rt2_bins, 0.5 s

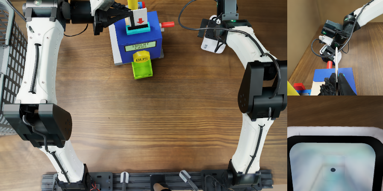R 554 -260 51, 48 -15 -86, -30 -96 0, 103. L 446 80 346, 16 -96 -25, -99 -14 -10, 3. Camera 44 41 903, 29 0 -96, -2 -100 0

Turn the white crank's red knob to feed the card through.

0 128 128 128 128 128 128 0 128 128 125 129 129 128 255
